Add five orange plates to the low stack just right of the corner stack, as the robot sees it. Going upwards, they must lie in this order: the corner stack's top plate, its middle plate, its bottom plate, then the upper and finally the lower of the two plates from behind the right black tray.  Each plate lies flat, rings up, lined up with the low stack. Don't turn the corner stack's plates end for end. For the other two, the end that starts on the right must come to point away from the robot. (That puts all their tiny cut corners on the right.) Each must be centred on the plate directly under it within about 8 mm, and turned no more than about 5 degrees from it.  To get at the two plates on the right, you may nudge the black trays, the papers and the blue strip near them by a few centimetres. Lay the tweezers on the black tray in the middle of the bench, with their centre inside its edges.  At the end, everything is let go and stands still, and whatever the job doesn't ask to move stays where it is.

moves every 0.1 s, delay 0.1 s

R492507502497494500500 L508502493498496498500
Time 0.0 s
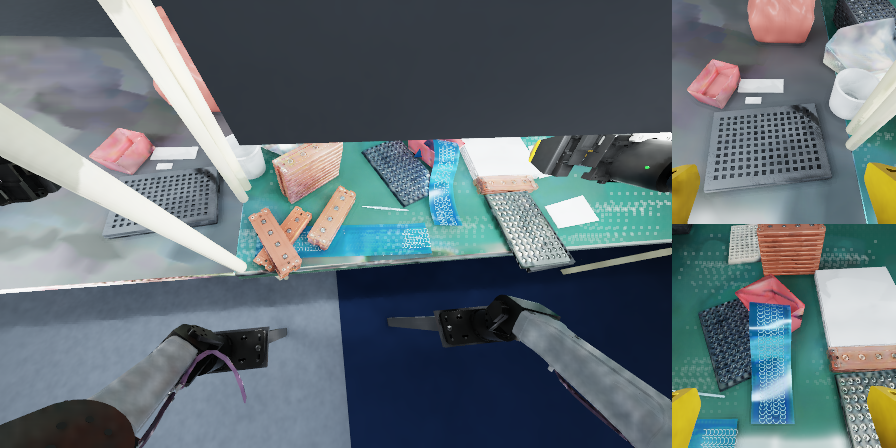C564 R602561320494557582600502506093 L394559302491555583599500510093

R484515503494489499500 L517505485495493496500
R475524505490482499490 L527507475493489494491
R467529505488477498490 L534507468492486492491
R464533505486475498489 L536509464491484491489
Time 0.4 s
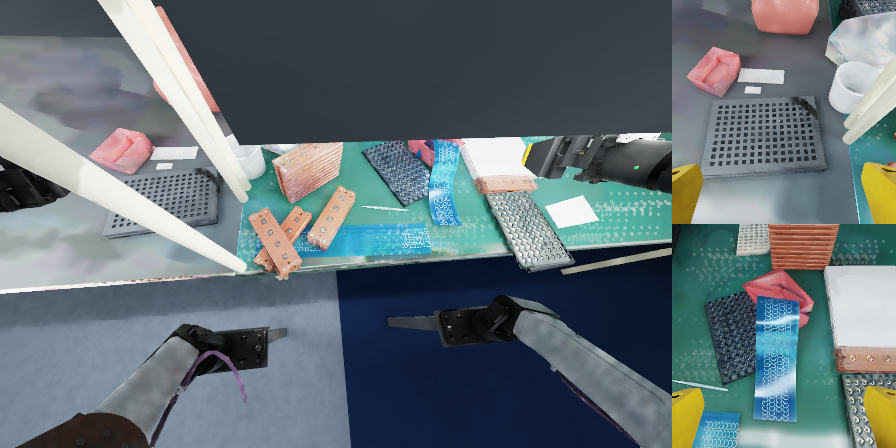C564 R599565321489561579599501514086 L398561298487558580599499516087

R463532503486474497494 L534514463490482490494
R463529501487473496491 L531518462490482489493
R463526501489473495494 L529520460489481489500
R463524502489473495491 L528519459490481489500
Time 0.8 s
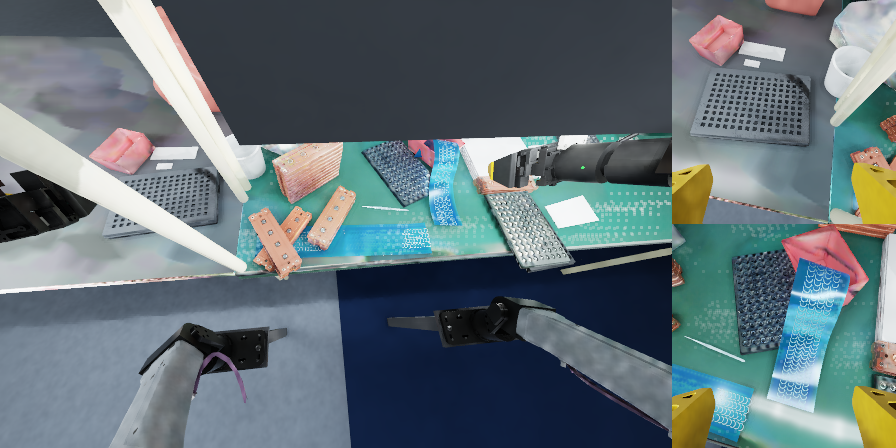C564 R589577324475574562593501536074 L409562288480564574595495530077

R464522503490473494494 L529519459490482490500
R465519503491473494491 L530520459490483489500
R466519503492473494494 L530521460490483489500
R466521502492473493491 L531523462491485486500
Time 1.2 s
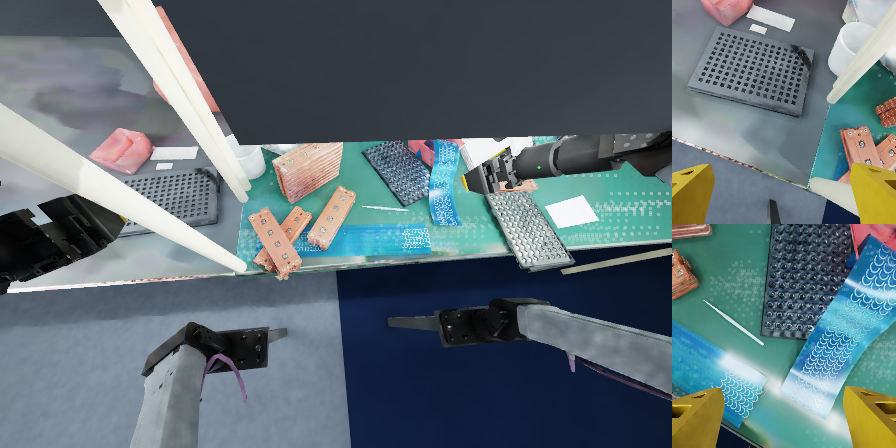C564 R579587326467583545581501558064 L418565278476571566590490543076

R466522502492473492494 L532525464491485484500
R467524502492474491491 L534527470491487481500
R470525502492475490494 L537527475492489479500
R472527502493475488491 L538525480493490476500
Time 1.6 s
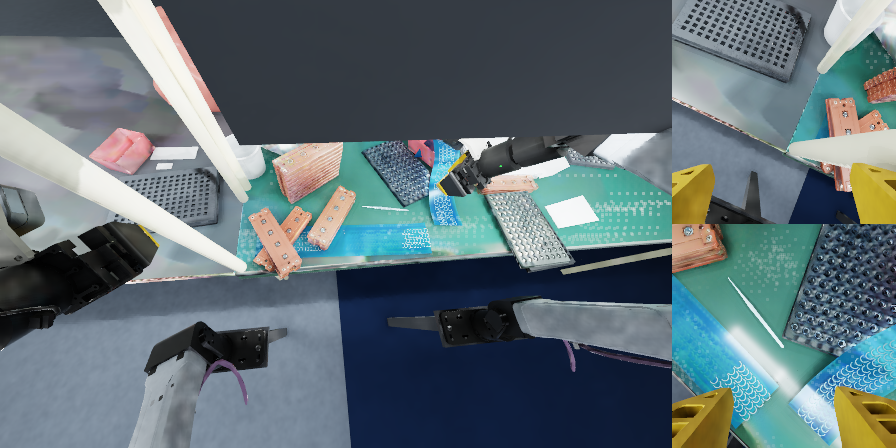C564 R568596328464589527563502578053 L431571270483578561585480548076

R474529502493475487494 L534524482492487474500
R475530502494475487492 L533520484492487474500
R476531502494476486495 L535518485491488475500
R477532502495477486492 L536515481491492476500
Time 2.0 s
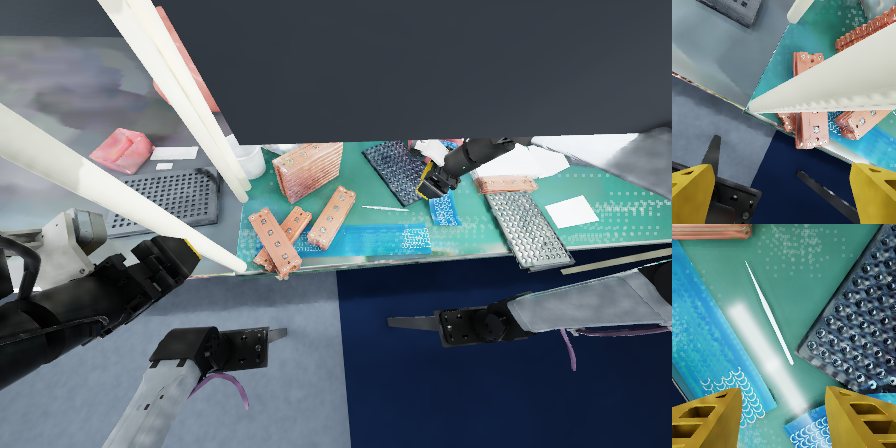C564 R558606330469594514542501591043 L445578267505584554579463549076

R477533502496477486494 L534513479490493478500
R481531501496479487493 L530511477488495482500
R484529502497481488500 L530511477487498486500
R488523502498484490500 L530514485487500494500
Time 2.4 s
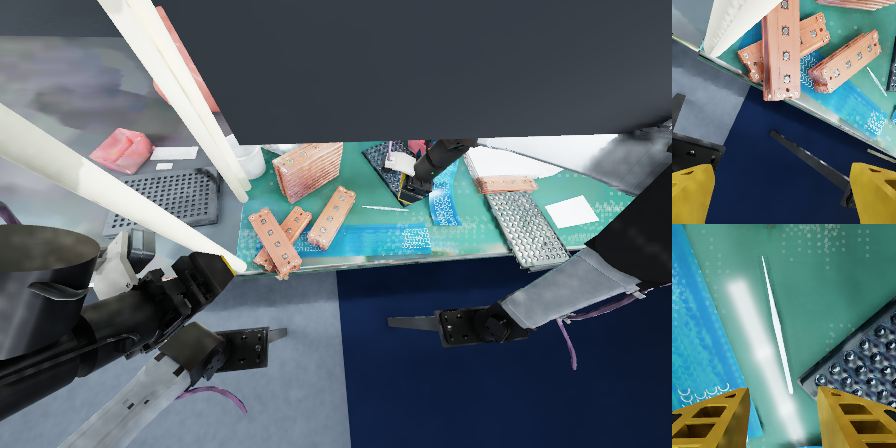C564 R550617331479598505522500598034 L459581261528585544573451548076

R490519501498486491500 L529519496488499502500
R494511501499490494500 L527523513491497509500
R497505500499494496500 L527524525495496513500
R500501499499497497500 L522524533499497514500
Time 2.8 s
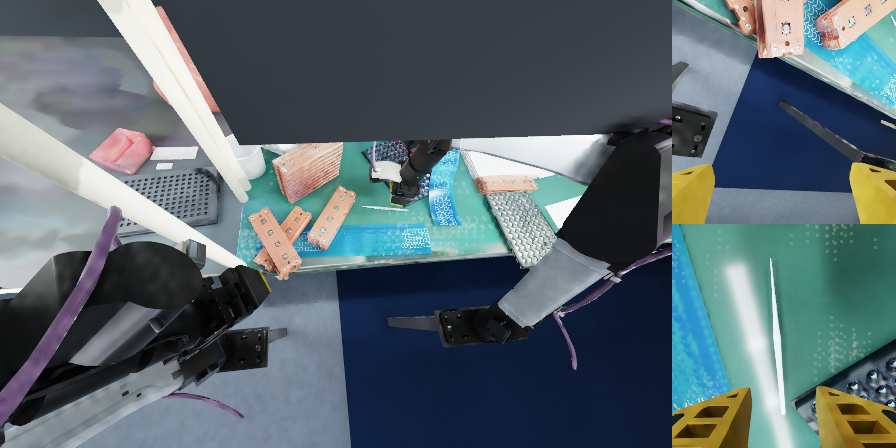C564 R547623332485599502511500599033 L468586257531591529577458548076

R500501499499498498500 L518523536502499514500
R499501499498498498500 L511524539503499514500
R499500499498498498500 L504524541504499515500
R499501498498498498500 L497523543504499514500
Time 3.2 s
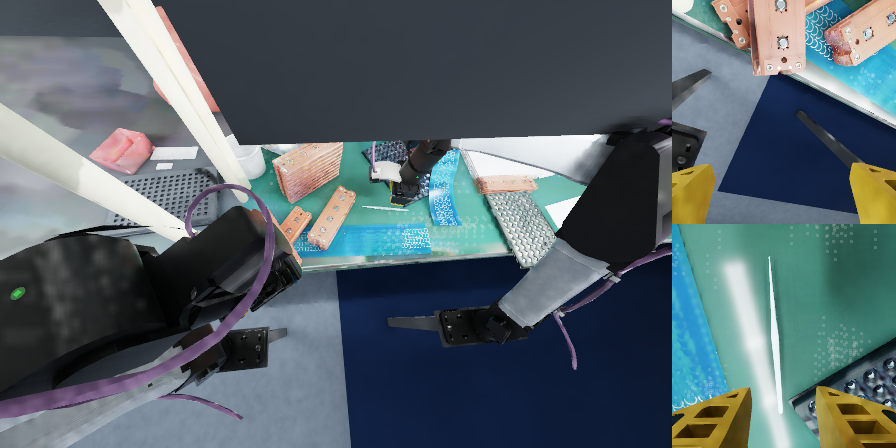C564 R547622333485599503509498600033 L476595267514596524581475553076

R501503494497498498500 L492522543503499514500
R503503493497499498500 L487520544503499513500
R503502494497500499500 L485520543503500513500
R502502496 L483519542503501513500
